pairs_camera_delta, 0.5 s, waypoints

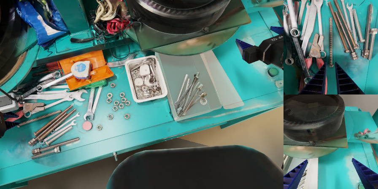R 306 -160 591, -28 -57 77, 93 -35 9, 103. L -391 80 693, 28 15 95, 36 90 -25, 21. Camera 752, 0 -28 -96

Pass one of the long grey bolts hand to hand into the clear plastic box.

L: position x=+8 y=+0 z=+5 rotation rx=+13.3 ry=-5.3 rz=+2.7
